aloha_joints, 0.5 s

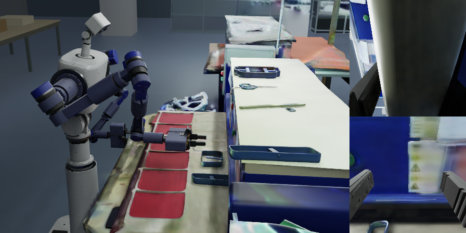R joints -136 -87 135 -127 23 101 143, 607 -289 312, 100 -3 0, -3 -100 -1, 59. L joints 65 43 38 -96 84 118 -45, 175 398 23, 100 -3 0, 0 0 -100, 35. Base. Head -3 48. Camera 651 -1865 993, -10 93 -34, 99 10 0
[1.137, 0.759, 0.666, -1.671, 1.461, 2.051, -0.793, 0.43, -2.371, -1.524, 2.364, -2.209, 0.395, 1.764, 2.497, 0.72, 0.000, 0.000, 0.000, -0.054, 0.837]

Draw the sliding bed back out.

[1.199, 0.754, 0.603, -1.651, 1.500, 2.029, -0.788, 0.00, -2.371, -1.524, 2.364, -2.209, 0.395, 1.764, 2.497, 0.73, 0.000, 0.000, 0.000, -0.053, 0.837]
